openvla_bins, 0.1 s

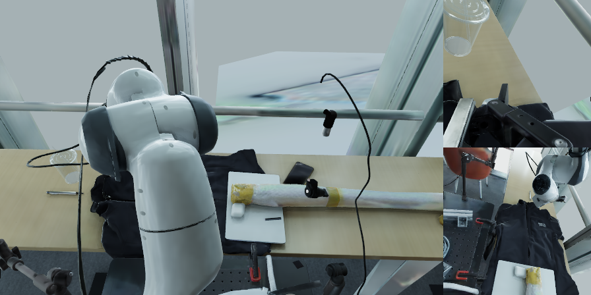R -364 -13 1145, -59 -7 80, 46 -85 26, 89. Camera 978, 0 -71 -70

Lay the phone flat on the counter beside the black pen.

151 126 130 132 133 115 255
